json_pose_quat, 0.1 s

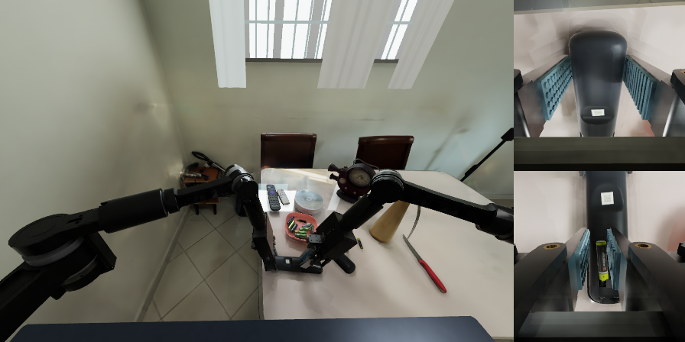R 391 -170 54, 2 37 -93, 99 -11 -2, 16. L 410 -71 18, -2 -26 -97, 100 -7 0, 47. Base. Camera 101 0 623, 82 -2 -57, -2 -100 1
{"right": {"position": [0.391, -0.170, 0.054], "rotation": [0.135, -0.732, -0.654, -0.135], "gripper": 0.016}, "left": {"position": [0.410, -0.071, 0.018], "rotation": [0.088, 0.726, 0.675, -0.098], "gripper": 0.047}, "base": [0.000, 0.000, 0.000]}

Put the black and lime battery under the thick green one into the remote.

{"right": {"position": [0.394, -0.164, 0.059], "rotation": [0.123, -0.726, -0.663, -0.134], "gripper": 0.015}, "left": {"rotation": [0.089, 0.726, 0.675, -0.098], "gripper": 0.030}, "base": [0.000, 0.000, 0.005]}
